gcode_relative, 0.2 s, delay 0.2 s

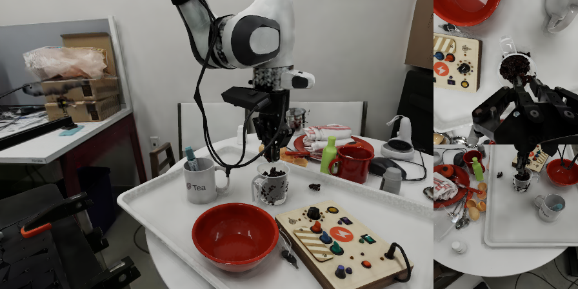R 615 -24 120, -2 -1 -100, 26 97 -1, 17. Camera 155 -369 396, 59 71 -39, 75 -66 -7

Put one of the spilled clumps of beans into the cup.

G91 G1 X-1.5 Y0.1 Z-5.8 A0.0 B0.0 C0.0 S0.3
